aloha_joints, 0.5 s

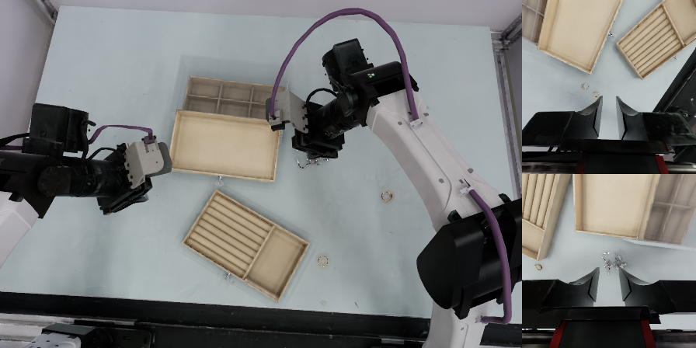R joints 22 128 111 -64 -30 -68, 407 -80 85, -5 51 -86, 100 6 -3, 40. L joints -4 84 63 -52 29 57, 287 229 126, 22 -50 -84, -91 -41 1, 26. Camera 147 1 753, 28 2 -96, 6 -100 0
[-0.067, 1.473, 1.094, -0.908, 0.505, 1.000, 0.30, 0.384, 2.233, 1.941, -1.109, -0.521, -1.195, 0.46]

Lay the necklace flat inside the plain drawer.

[-0.067, 1.473, 1.094, -0.908, 0.505, 1.000, 0.30, 0.384, 2.281, 1.989, -1.187, -0.433, -1.292, 0.46]
